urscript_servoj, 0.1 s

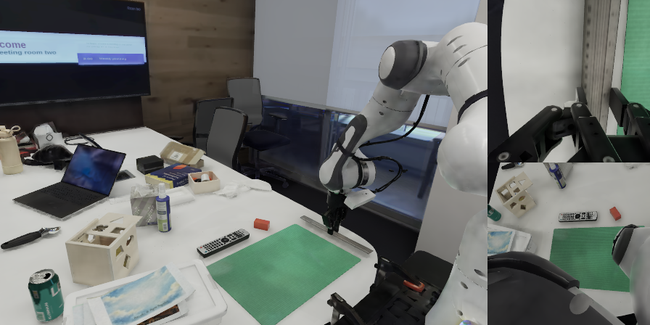R joints -43 57 6 -103 -16 159 -23, 496 -352 36, -1 -1 -100, 5 100 -1, 30. Camera -35 570 662, 71 -62 -34, -65 -76 2
servoj([-0.7486, 0.9965, 0.1092, -1.7902, -0.2780, 2.7685, -0.4030])
rq_move(168)

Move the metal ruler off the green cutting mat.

servoj([-0.7603, 1.0343, 0.1231, -1.7321, -0.2706, 2.7525, -0.4201])
rq_move(255)
